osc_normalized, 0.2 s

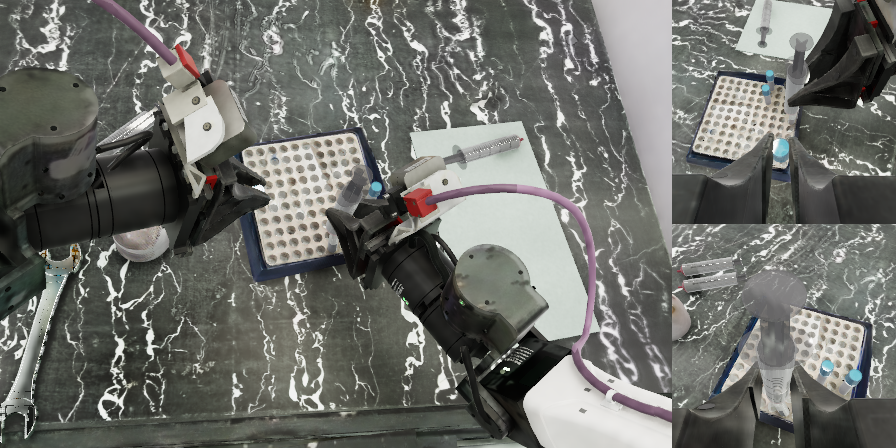R 294 -73 145, 80 59 -13, 59 -81 -1, 21. L 265 19 229, 42 -86 -28, -90 -44 -1, 14. Camera 23 15 703, 41 -13 -90, 1 -99 14

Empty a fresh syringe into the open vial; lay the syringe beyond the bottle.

[-0.007, 0.000, -0.007, -0.005, 0.005, 0.009, 1.00, 0.000, 0.000, 0.000, 0.000, 0.000, 0.000, 1.00]
